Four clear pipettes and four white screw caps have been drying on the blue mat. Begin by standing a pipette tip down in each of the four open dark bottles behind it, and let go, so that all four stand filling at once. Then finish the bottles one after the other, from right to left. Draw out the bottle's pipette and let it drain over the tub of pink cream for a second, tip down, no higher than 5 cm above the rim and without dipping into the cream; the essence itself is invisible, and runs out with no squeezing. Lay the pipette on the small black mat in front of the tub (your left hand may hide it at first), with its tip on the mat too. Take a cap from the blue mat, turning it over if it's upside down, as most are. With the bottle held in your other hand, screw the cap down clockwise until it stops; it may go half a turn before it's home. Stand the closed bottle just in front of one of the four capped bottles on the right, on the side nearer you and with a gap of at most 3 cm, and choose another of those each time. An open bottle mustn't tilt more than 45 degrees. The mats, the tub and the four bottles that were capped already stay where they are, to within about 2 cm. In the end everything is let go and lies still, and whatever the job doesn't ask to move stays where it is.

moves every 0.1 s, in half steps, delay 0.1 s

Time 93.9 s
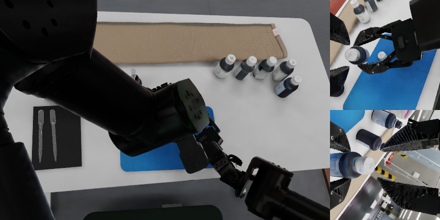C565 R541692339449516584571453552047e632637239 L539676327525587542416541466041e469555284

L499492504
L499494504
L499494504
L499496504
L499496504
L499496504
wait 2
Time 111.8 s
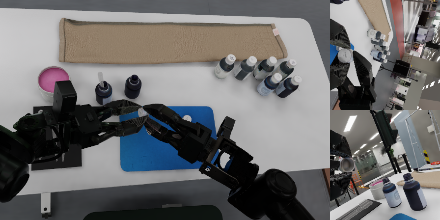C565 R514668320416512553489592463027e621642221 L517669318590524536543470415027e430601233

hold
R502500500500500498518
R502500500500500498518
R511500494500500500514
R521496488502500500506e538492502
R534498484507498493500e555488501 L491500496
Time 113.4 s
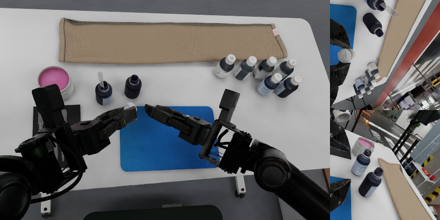C565 R520686332428540556565568534054e630637240 L508669320559548565568427493027e424589224

R486534550552486443500 L504494503446446485490
R485534546549486447506 L504490509448444486490
R481530543547484450500 L507490507446444485490
R487522532532490463500 L510486510448448484490
R489510522521494478500 L509486514452450484490e534560545
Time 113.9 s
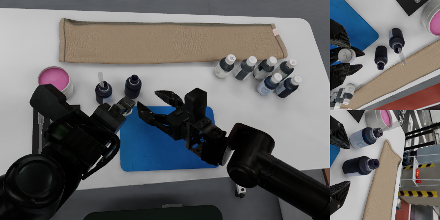C565 R518696343442545567578510561061e623635252 L506671320532578554542437565027e426593229

R494502511510496490500 L509486516469464490490e532552535
R495498503 L513490509481478492490
R498496502 L502500500488490498490
R498498502 L501494506
R498498502
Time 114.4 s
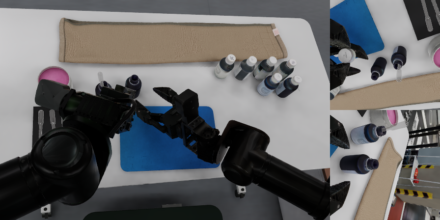C565 R517697345443545569577500563062e620635255 L507669322526587542521452585027e432602236

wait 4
R493502505
R489506512
R478514526
R470522537
R468524540
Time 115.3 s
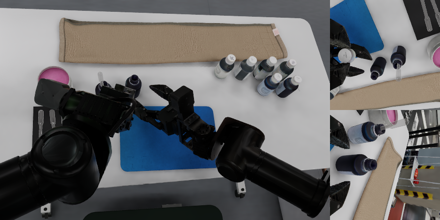C565 R514699349443545569577501564062e615634257 L507669322526587542521452585027e432601236

R470522539
R480514529
R486508520
R494504511e488488518
R499500506e501490516
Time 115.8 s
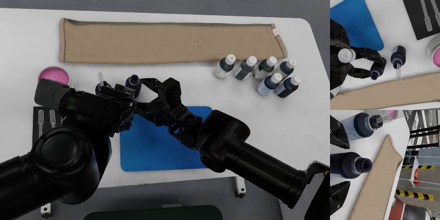C565 R508703355443545569577501563062e603633261 L507669322526587542521452585027e432601236

R504498503503500496468
R505500503500500498468
R502500500500500500476
R502500500500500500483
R504490499500500500483
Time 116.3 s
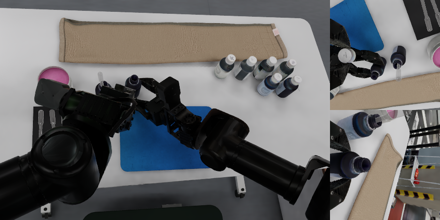C565 R508703356443545569577500563048e604632263 L507669322526587542521452585027e432602236

R504480499500500498483
R525466487511500494490 L518502502500498498490
R547456477520500490490 L534504503498496498490
R583474453530498482490e602502477 L579506503497492493490
R606482439539498477490e611498467 L610506510498488491490
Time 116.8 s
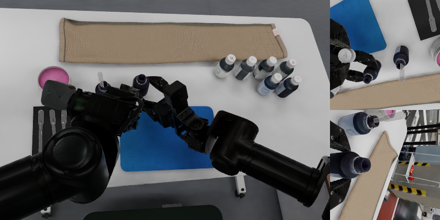C565 R516695353447540575578488562048e615632261 L511669323525587543517452586027e436605239

R613496433538498475490 L629512507496488491490
R609496434536500474490 L624514512496488491490e610572561
R577498452526500483490 L595526515495492493490e589556534
R548502465514498489490 L565542513495496495490
R522498484507498495490 L528536512
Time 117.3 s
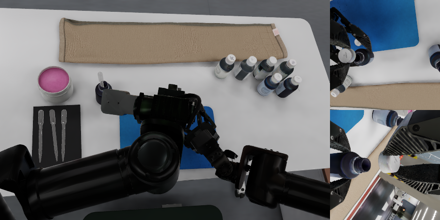C565 R540692341453525585572455553048e636631253 L537673327526586543505454589027e457621252

R505500493 L513526507
R498500498 L504516503
L502508500
hold
hold
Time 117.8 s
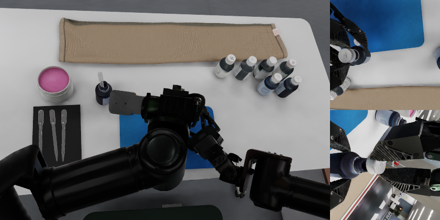C565 R541692339453524585571453553048e638630252 L540677329526587543504455589027e461623253

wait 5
L502502500
L502504500
L505512503
L507518507
L505518507505512507490
L503516507509526514490
L501508506517554528490
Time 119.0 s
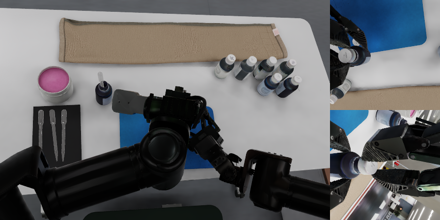C565 R541692339453524585571453553048e638630252 L542681330526587543511453588027e461622254

L499502504523578539490
R496496499 L495500505528588546490
R496496499 L495498505528590546490e468442528
R496496499 L495496505528592546490e480446529
R496496499 L495496505528592544490
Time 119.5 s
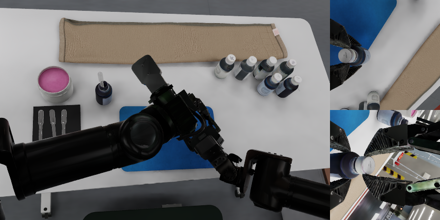C565 R542693339453524585571453553048e638630252 L542682330526587542580456541027e452609261

R496496499 L497496505528592544490
R496496501 L497496505529590547490
L500496508529590547490
L503496507528592546490
L503494505528592544490e531454541
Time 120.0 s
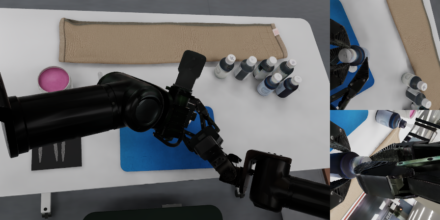C565 R541692339452524585571453553048e638630252 L541683330525587543589496456027e454594271

L503492505528592544490e530458534
L504494501528590544490
L504494501528590546490
L504494499528592546490
L504494499528592546490
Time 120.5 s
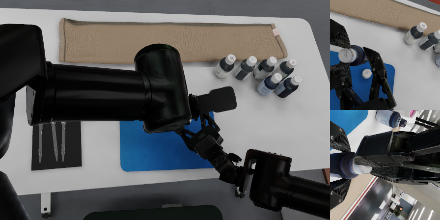C565 R541692340453524585571453553048e638630252 L541683331525587543519539410027e462581281

L503496496528592546490e538426524
L501496496528594546490e543424521
L499498496526588544490
L496498499526586544490
L496498501518562532490
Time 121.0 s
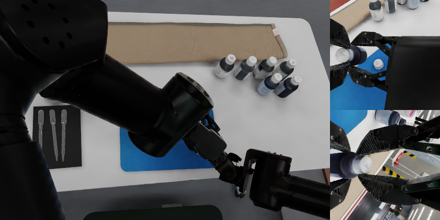C565 R541692340453524585571453553048e638630252 L542683331526586543433548443027e472564286

L493496505512538521490e514478501
R502502498 L495496507506518509516e488502498
R502504498 L495496507502504500516
R504504499 L495490503502500500513
R507502504 L495484495500500500505
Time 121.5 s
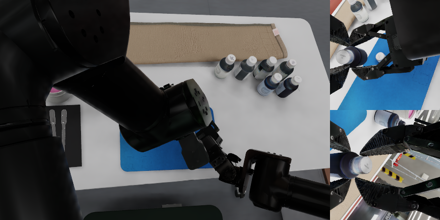C565 R540692339452524584571454553048e638630252 L542683331526587543416542466038e476558287

R507502504 L492470488e467490489
R507502504 L489460486e460484484
R505502503 L493466486
L495474493
L496486497
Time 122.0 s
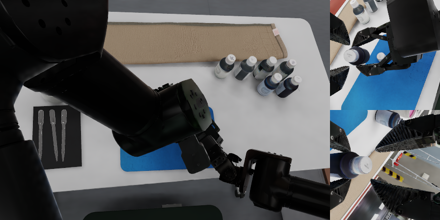C565 R541692339452524585571453553048e638630252 L540676327526587542416542465041e471555285

L498492502
L498496502
hold
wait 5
R513498505499506504490 L492502500500494492500
R528498512497512505490 L485502501499486485500
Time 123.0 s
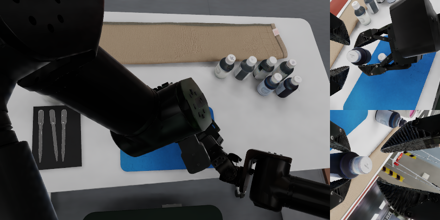C565 R542692340453524585572454552048e638630252 L539675328527586543417543465041e468554283

R560498524492526511490 L469506502493472472500
R585492535488538518490 L462504505492464458500
R599492538487542522490 L447506508492456449500
R602492539487544522490 L444508505488452447500
R606498541487544522490 L442510507488450447500
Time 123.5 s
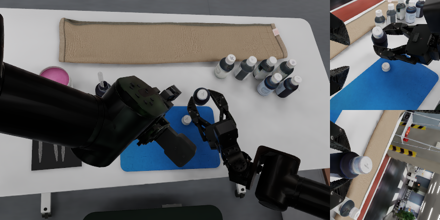C565 R562691348477527594590469531048e640631248 L531674329542577549449564443041e450564273

R604502543489544522490e495512473 L440508513490450445500
R608518542487546522490e483518474 L439510510489450445500e436564414
R606532539485546524490 L435512511488450447500
R604536539487546522490 L435512510490450447495
R604534543488546520490 L435514508490452447495
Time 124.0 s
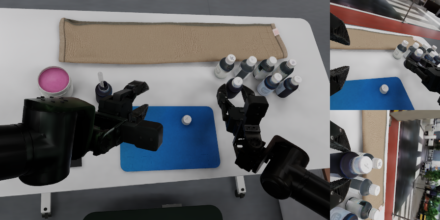C565 R590695359510537592599490493048e638633244 L517674333552557564514568428040e433578254

R579532534491534516490 L435516508488452447495
R559526530493526513490 L435516508488452447500
R529522516496514507490 L438516506490452447500
R506512509 L436518506488452449500
R495508503 L438518504488454449500
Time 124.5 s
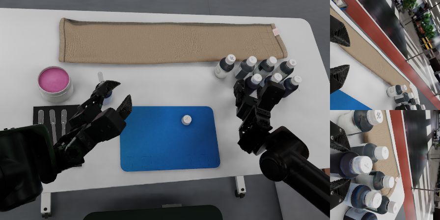C565 R607703365527545585595500469048e633635246 L502674336544538582572539443036e430588244

R493502503 L440514504490454449500e505546473
R494502501 L449518502489456451500e509546477
R494504501 L451518500491458453500
R494502499500500500514 L470516498492472468500
R494502499498500500513 L482512496494484480500
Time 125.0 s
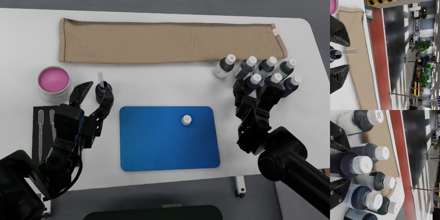C565 R607703366527544585595500469048e632635247 L488676339524529593597496476036e431597240

R496502499498500502511 L494504501498492489500
R498498502
R500496502 L502504498
hold
hold
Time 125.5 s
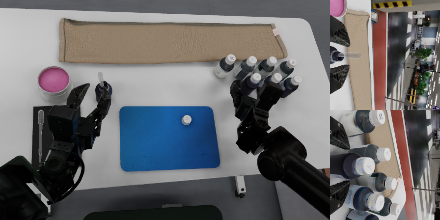C565 R606704366527546585595501469060e632635247 L486677338521529593598489481036e432599239

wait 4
R499498496 L503502507
R498494491 L504504513502500502500
R495492485 L507506526
R492490478 L509510535
R489486471 L513510539500502502500
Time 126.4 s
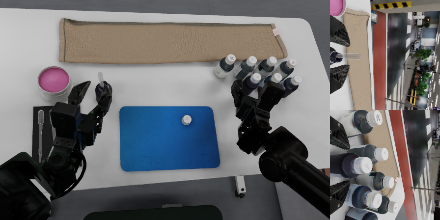C565 R606701364528545585595501469060e633635245 L487678342520529593598490482036e433601241

R489484465 L511508539
R487484463 L506502530
R487484465 L504500519
R488484469 L502500509502500502493
R491486474 L503500505502500502493
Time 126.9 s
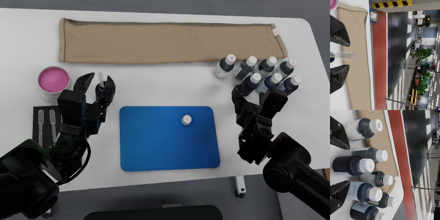C565 R603696357528545585595501469060e638634241 L488680348520529593598491481035e436603245

R494492480 L502500502500500500472
R495496485 L500500500500500500475
R496500489 L500484500500500500483
R497502493 L500470500
R499504496 L497436505
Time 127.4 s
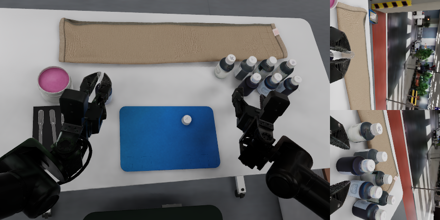C565 R602694353527545585595501469060e640634239 L489679349520530593598491482009e435601245

R498502498 L496410507
R498502498 L496388511
R498502498 L496382511e463446458
L479400514504496501491e472458458
L461420513504490501491
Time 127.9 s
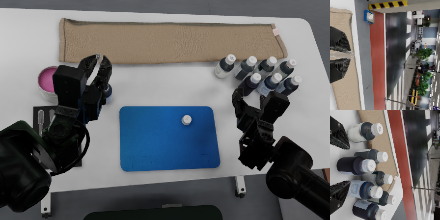C565 R602694353527545585595501469060e640634239 L488657350520530593598492482009e428590239

L423472509503478505504
L394504512505468507500
L380534507502466509490
L383542505502466509491
L418534504501476506504
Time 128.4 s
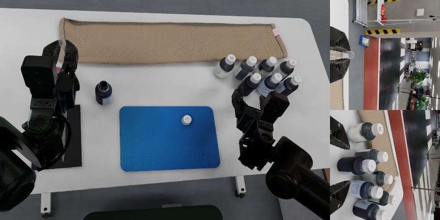C565 R602694353527546585595501469060e640634239 L464653353495527596600497506009e426588235

L451526500499486504500
L476512499500492502490
L494506499
L502502500500500500504
Le500506492
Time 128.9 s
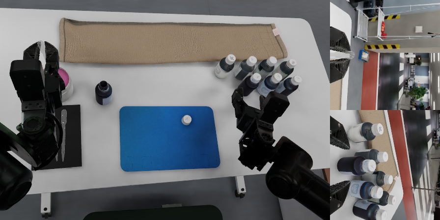C565 R602694353527546585595501469060e640634239 L455657354484526595599500516009e427590236

L500500500500500500490e500506492
L498502498
L498502498500500500504
hold
L500498500500500500490
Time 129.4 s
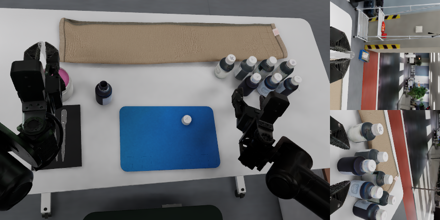C565 R602694353527546585595501469060e640634239 L455658353484526595599500516009e427591236

hold
L500500500500500500504
hold
L500500500500500500490
hold
